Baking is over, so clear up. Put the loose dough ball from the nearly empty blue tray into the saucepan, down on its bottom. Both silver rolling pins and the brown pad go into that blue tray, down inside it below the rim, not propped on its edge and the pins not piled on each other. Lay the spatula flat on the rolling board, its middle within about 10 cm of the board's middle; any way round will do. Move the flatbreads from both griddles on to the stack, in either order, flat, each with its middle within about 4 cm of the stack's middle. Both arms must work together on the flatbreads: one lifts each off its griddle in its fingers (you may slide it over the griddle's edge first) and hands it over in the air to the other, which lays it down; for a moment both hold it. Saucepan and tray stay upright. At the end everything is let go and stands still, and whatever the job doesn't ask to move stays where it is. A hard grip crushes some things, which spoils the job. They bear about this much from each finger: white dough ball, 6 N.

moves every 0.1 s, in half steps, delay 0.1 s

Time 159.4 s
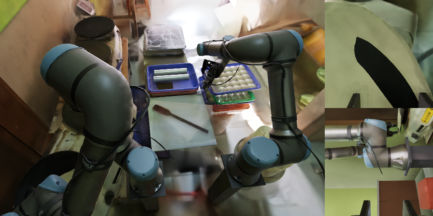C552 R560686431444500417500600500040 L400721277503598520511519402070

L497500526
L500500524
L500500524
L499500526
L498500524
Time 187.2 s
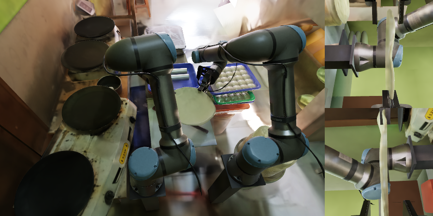C552 R551686418444500417502600498040 L518687417572500431500400500004

hold
R500500500500500500460
R500500500500500500460
R500500500500500500460
R500500500500500500475
R500500500500500500490
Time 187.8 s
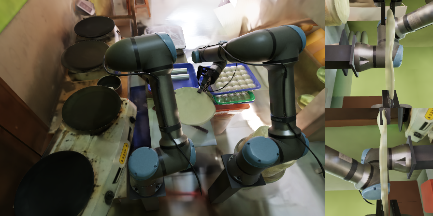C552 R550686418444500417502600498004 L518687417572500431500400500004

hold
hold
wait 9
L500500500500500500533
L500500500500500500533
L500500500500500500532
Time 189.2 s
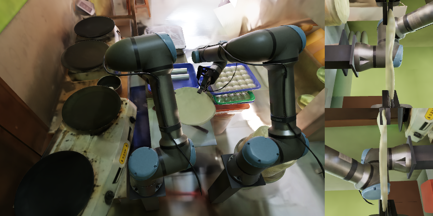C552 R550686418444500417502600498004 L518687417572500431500400500016

L500500500500500500520
L500500500500500500508
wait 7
L492500509
L485498516
L480498521
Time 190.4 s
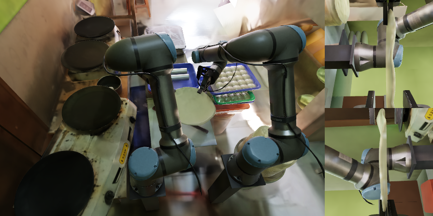C552 R550686418444500417502600498004 L517687418572499430500400500036

L480498519
L485500514
L486498512
L486496512
L485496514
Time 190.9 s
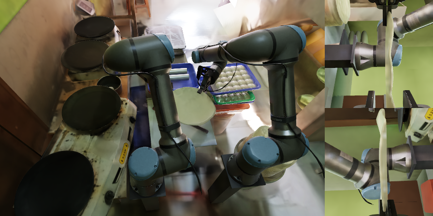C552 R550686418444500417502600498003 L513687421572499430500400500036

L485492516500500500507
L485488516500500500507
L483480515500500500515
L485478514500500500509
L485476514500500500516
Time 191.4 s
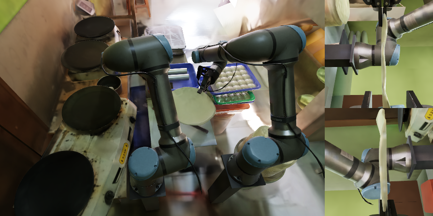C552 R550686418444500417502600498003 L510685424572499430500400500048

L485476514500500500508
L490484508500500500508
L495494503
hold
hold
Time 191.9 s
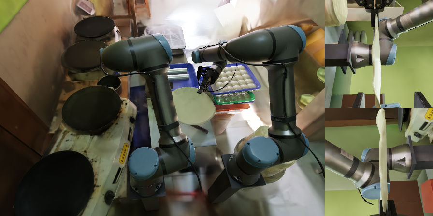C552 R550686418444500417502600498003 L508681426572499430500400500061

hold
R516502503
R561512509
R630526513502500500497
R697544511504500501497
R748556497506498501497
R787564476506498501497
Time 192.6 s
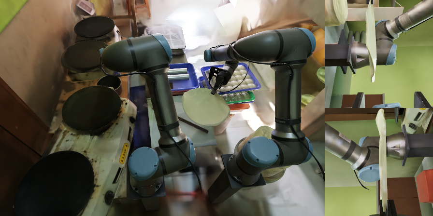C552 R582692419445501417502600500003 L508681426572499430500400500061

R804570446506498501497
R699548456
R694550439504498499497
R708554417505498497497
R684546423
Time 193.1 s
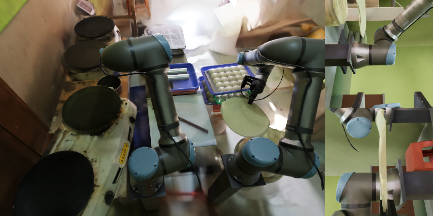C552 R630703409446504416502600504003 L508681426572499430500400500061

R657542418502498498497
R644540412
R665548393502498498497
R602530427
R544514467
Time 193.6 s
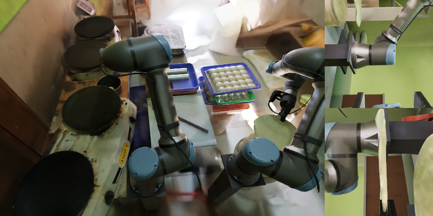C552 R670714387447507415504600506003 L508681426572499430500400500061

R512506492
hold
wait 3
R500512500
R500522500
R500528500
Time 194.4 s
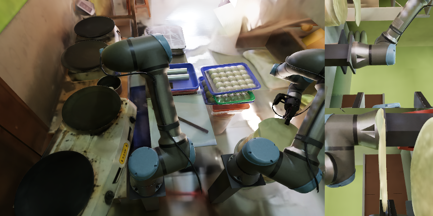C552 R671715386447507415504600506003 L508681426572499430500400500061

R500528500
R500528500
R500530500
R500530500
R500530500
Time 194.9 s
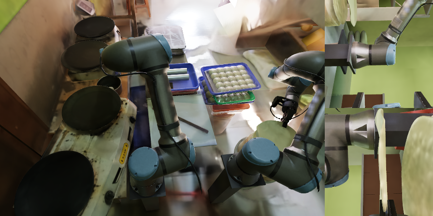C552 R671722386447507415504600506003 L508681426572499430500400500061

R500528500
R500528500
R500528500
R500530500
R500526500
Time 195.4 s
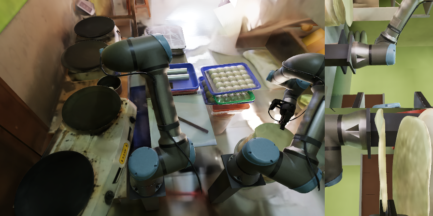C552 R671729386447507415504600506003 L508681426572499430500400500061

R500522500
R500512500500500498514
R500506500500500498514
R500502500500500500514
hold
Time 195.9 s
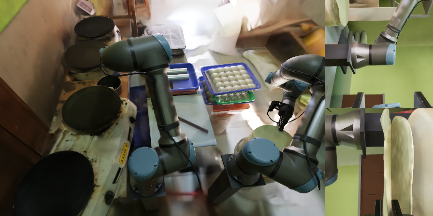C552 R671732386447507415504600506017 L508681426572499430500400500061

hold
hold
hold
hold
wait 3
R503500505514500490500
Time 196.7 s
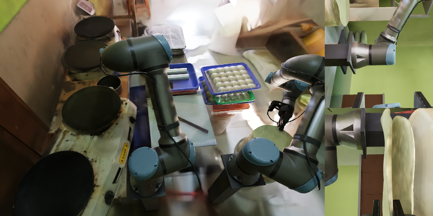C552 R671732386447507415504600506017 L508681426572499430500400500061

R506502509528500481500
R509502516539500474506
R513500521539500476506
R514498523527500484506
R516496525516500491500
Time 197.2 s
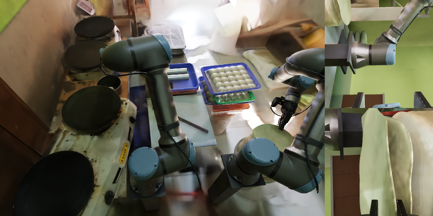C552 R673733389451535421519594530023 L508681426572499430500400500061

R518496526
R517496527
R518490526500500500505
R514488523500500502505
R513480519500500500513
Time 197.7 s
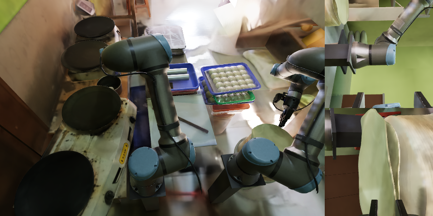C552 R676732394451538421520593532025 L508681426572499430500400500061

R512476514500500500509
R510472512500500500517
R510470514500500500509
R510470514500500500517
R510470514500500500509
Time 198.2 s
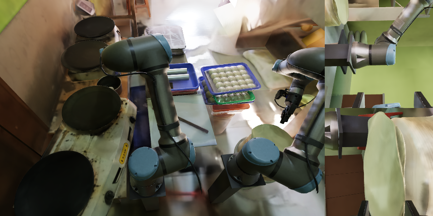C552 R678726398451537421520593531045 L508681426572499430500400500061

R510470514502500500517
R510470514502500498510
R510470514502500498517
R510470514500500500509
R506478509500500500508
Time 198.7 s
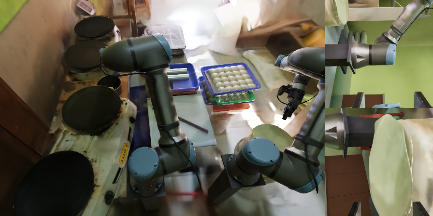C552 R680721400451537421520593531066 L508681426572499430500400500061

R503488505
hold
hold
hold
hold
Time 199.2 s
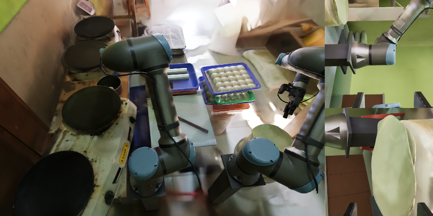C552 R680719401451537421520593531070 L508681426572499430500400500061

hold
hold
hold
hold
hold
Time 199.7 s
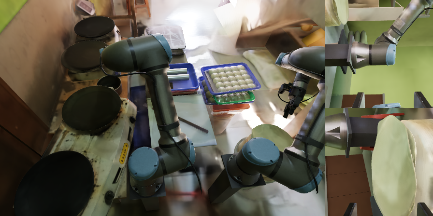C552 R680719401451537421520593531070 L508681426572499430500400500061

hold
hold
hold
hold
hold
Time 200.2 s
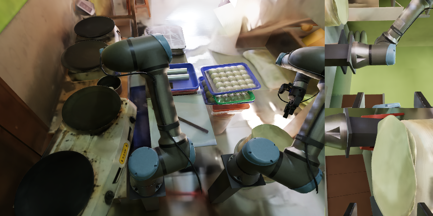C552 R681719401451537421520593531070 L508681426572499430500400500061

done
